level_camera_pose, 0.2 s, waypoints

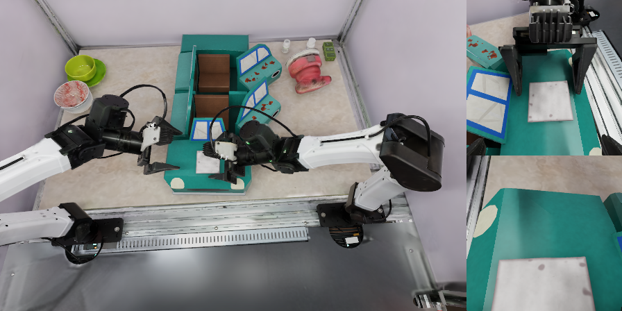R -57 697 306, -85 52 9, 2 -15 99, 94. L -154 626 306, 85 52 6, -2 14 -99, 94. Camera 829, 0 91 42, 100 0 0
R486674327415552509502485599094 L462657326585552506498514401094

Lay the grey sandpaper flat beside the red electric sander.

R486674326415551509502485599095
